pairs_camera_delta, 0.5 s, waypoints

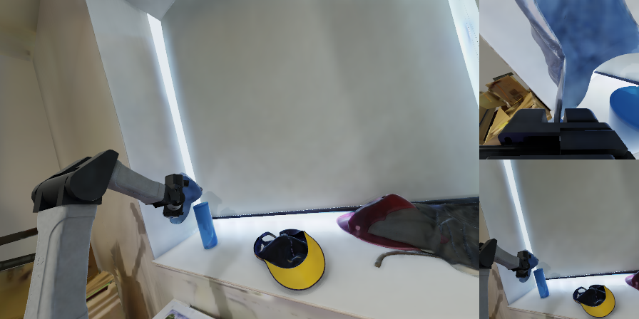R -313 263 722, -44 41 80, 90 17 40, 5. Camera 354, -26 -96 2

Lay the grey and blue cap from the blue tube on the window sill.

position x=-15 y=+65 z=-38 rotation rx=-16.0 ry=+11.1 rz=-35.7 grip=-5
